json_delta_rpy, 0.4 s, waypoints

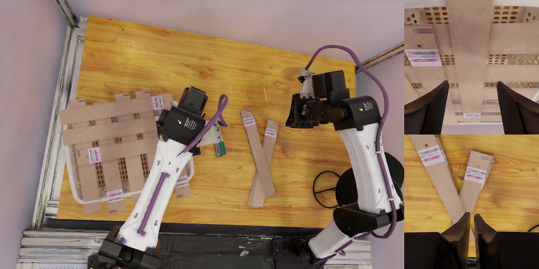R 433 -224 159, 23 -1 -97, 1 -100 1, 4. L 370 175 158, 0 -4 -100, -99 -17 1, 56. Camera 302 198 827, 13 -19 -97, -2 -98 19

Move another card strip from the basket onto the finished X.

{"left": {"position": {"x": 8.5, "y": -6.0, "z": -39.0}, "rotation": {"roll": 0.0, "pitch": 0.9, "yaw": 0.5}, "grip": 0.67}}
